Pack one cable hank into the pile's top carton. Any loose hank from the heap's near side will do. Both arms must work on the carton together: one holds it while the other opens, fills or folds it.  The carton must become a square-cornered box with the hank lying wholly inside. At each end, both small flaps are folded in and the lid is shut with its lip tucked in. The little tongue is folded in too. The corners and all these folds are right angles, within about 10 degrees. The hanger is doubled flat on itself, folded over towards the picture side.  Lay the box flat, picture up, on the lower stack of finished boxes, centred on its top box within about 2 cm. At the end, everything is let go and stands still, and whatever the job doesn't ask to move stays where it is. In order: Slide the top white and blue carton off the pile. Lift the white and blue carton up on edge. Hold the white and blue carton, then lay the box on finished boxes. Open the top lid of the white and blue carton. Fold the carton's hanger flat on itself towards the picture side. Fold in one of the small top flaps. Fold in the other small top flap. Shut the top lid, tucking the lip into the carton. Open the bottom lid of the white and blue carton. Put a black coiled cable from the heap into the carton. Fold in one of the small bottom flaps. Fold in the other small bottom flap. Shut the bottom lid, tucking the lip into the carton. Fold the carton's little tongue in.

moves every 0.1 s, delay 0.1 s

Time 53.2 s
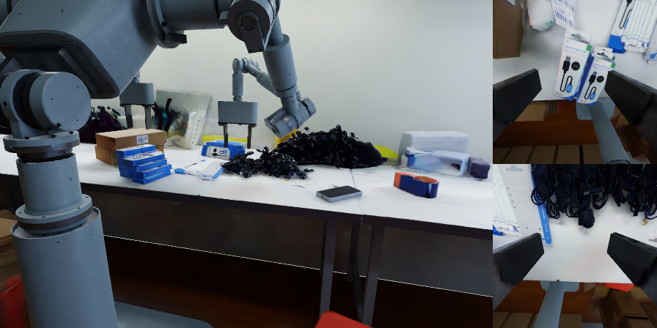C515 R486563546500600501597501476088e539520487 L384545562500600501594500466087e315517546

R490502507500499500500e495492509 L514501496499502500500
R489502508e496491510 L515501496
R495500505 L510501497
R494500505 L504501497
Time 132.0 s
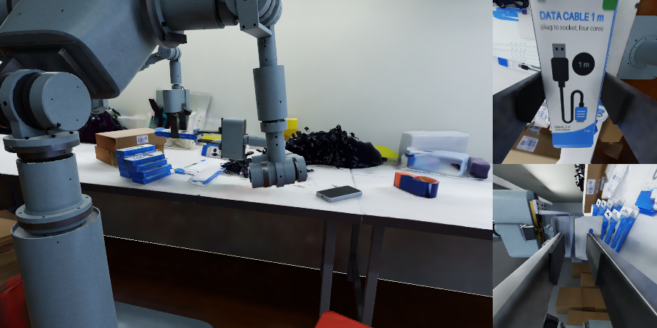C515 R450551539403496526497600502028e526553432 L428551545499600501475501403062e346501550

R508502498
R502507499500500500506
R501512500501500500506
R501514501
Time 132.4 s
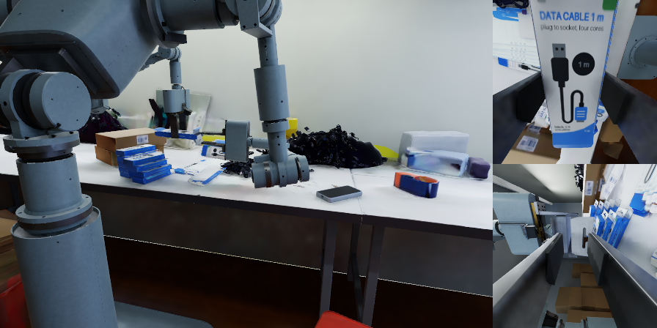C515 R453554539403497526498600503033e527553432 L428551545499600501475501403062e346501550

R500508501
R494503502
R488501503
R489500502
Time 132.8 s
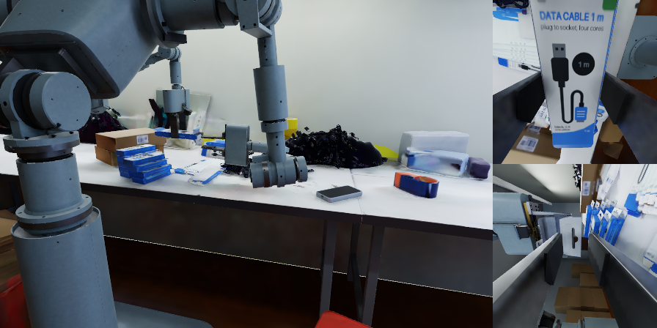C515 R452557539403496526497600503033e526553432 L428551545499600501475501403062e346501550

R490499502
R490499502
R490499502
R492500502
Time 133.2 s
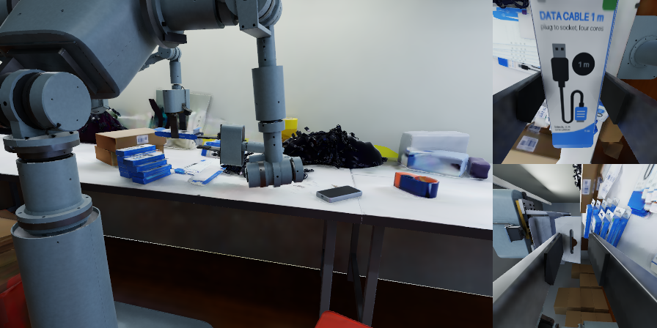C515 R447557540403497526497600503033e524554433 L428551545499600501475501403062e346501550

R498496501
R502492500
R504492499
R505492498e499501497
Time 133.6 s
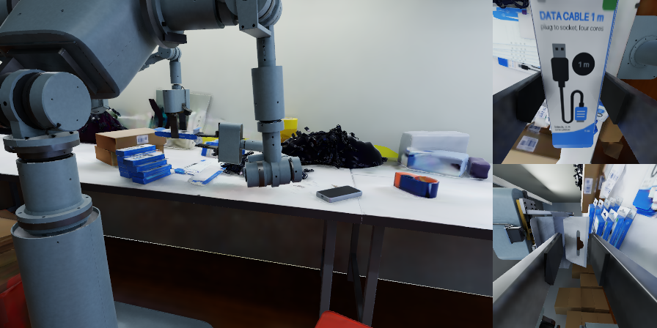C515 R446555540403496526497600503033e523554433 L429551545499600501475501403062e346501550

R504491498500500500495e499501497
R504491500500501500495
R502497500500500500493
R500501500500500500493
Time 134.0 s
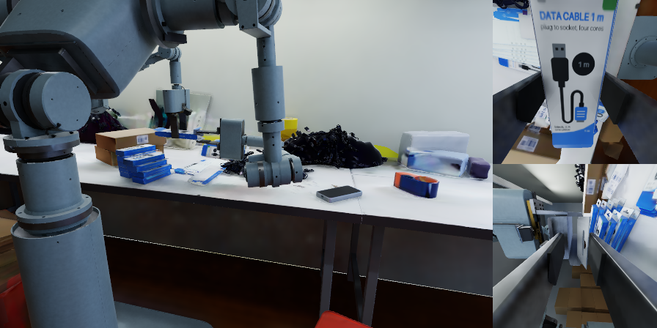C515 R448551540403496526497600503026e524554433 L429551546499600501475501403062e346501550

R500502500500500500493
R500502500500500500493
R500502501500500500493
R500502500500500500493
